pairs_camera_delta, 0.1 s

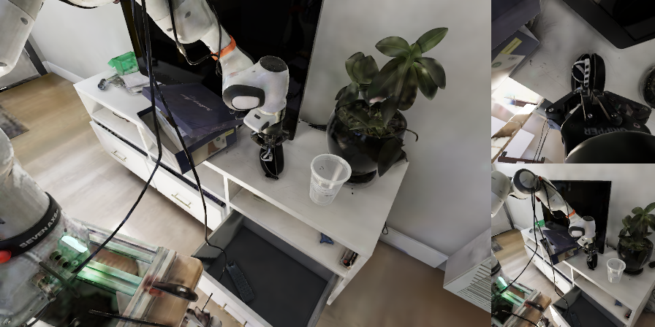R 85 -55 915, 5 56 83, 100 -3 -4, 8. Camera 1203, 0 -69 -72

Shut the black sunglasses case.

position x=+9 y=+8 z=+4 rotation rx=+0.5 ry=-6.7 rz=+7.1 grip=-8
